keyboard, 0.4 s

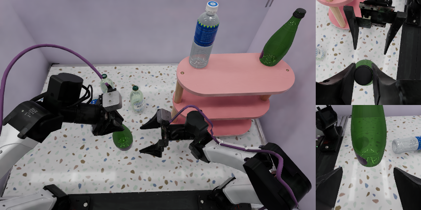R -45 649 280, -100 2 -4, -4 3 100, 86. L -106 539 281, 84 51 18, 22 -1 -98, 28. Camera 838, 1 84 55, 100 -2 0

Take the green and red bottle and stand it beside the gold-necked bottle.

R> a53 f10 s10 k1 q2 l1 L> x28
